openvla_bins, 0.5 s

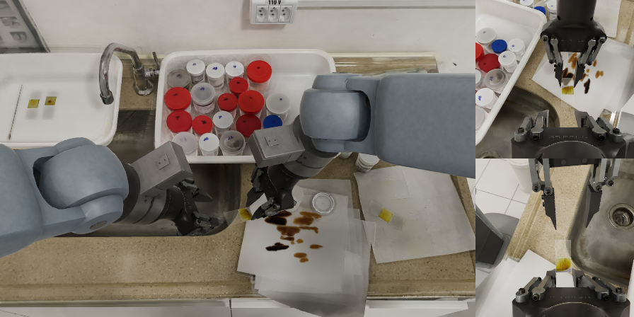R 26 94 773, -34 52 78, -34 -84 42, 24. L -41 90 734, 44 21 88, 39 83 -39, 42. Camera 836, 0 -43 -90

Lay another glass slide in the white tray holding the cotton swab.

122 128 128 127 125 127 35 137 131 127 127 130 134 103
